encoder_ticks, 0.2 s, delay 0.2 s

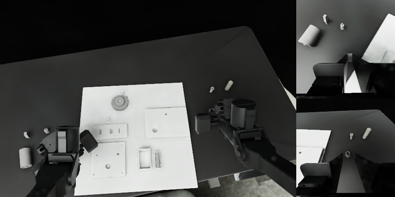R joints -5 93 38 13 0 0, 401 -288 56, 74 -7 -67, -10 -100 0, 30. L joints -13 101 50 -11 -22 -34, 385 227 28, 51 26 -82, 45 -89 0, 9. Camera 154 7 758, 44 -10 -89, -21 -98 0
1988,3109,2484,2196,2052,2051,30,1900,3195,2620,1925,1801,1658,9

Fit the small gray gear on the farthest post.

1989,3186,2512,2244,2054,2052,30,1876,3163,2701,1814,1865,1707,0
